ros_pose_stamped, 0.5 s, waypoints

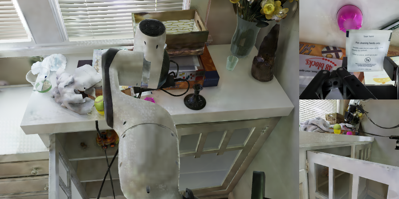R 730 -189 115, 37 0 -93, 3 100 1, 62. Camera 93 -17 757, 63 -21 -74, -31 -95 0
pose: {position: {x: 0.7304, y: -0.1890, z: 0.1146}, orientation: {x: 0.016, y: 0.982, z: 0.004, w: 0.187}}
gripper: {position: 0.0621}

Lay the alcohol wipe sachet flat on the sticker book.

pose: {position: {x: 0.7954, y: -0.1463, z: 0.1195}, orientation: {x: -0.009, y: 0.976, z: 0.005, w: 0.217}}
gripper: {position: 0.0219}
